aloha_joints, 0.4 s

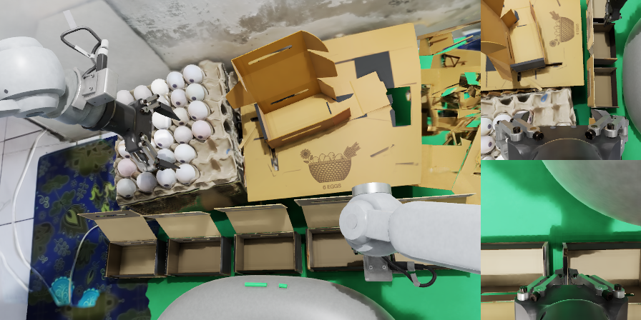R joints -1 47 -86 97 -54 15 -47, 290 -183 66, 0 1 -100, -10 99 1, 6. L joints 111 55 -51 -108 -75 18 26, 426 164 361, 7 -27 -96, -99 -14 -3, 96. Camera 161 -203 1006, 32 33 -89, 10 -94 -32
[1.944, 0.957, -0.882, -1.879, -1.317, 0.317, 0.448, 0.99, -0.019, 0.814, -1.494, 1.696, -0.950, 0.264, -0.829, 0.06]

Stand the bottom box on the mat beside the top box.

[1.944, 0.957, -0.882, -1.879, -1.317, 0.317, 0.448, 1.00, -0.036, 0.831, -1.498, 1.662, -0.961, 0.259, -0.811, 0.02]
